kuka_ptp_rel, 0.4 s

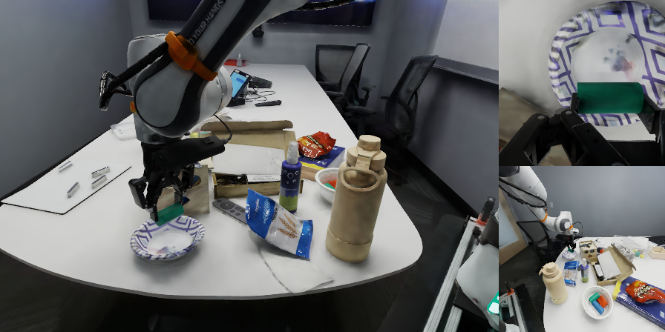R joints 37 32 -10 -109 7 143 20, 564 292 83, 2 1 -100, -4 100 1, 59. Camera 78 566 448, 61 -67 -43, -73 -68 2

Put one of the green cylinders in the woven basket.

PTP_REL {A1 -0.11, A2 2.56, A3 0.15, A4 1.56, A5 1.08, A6 0.82, A7 -0.23}
GRIP(20.0)
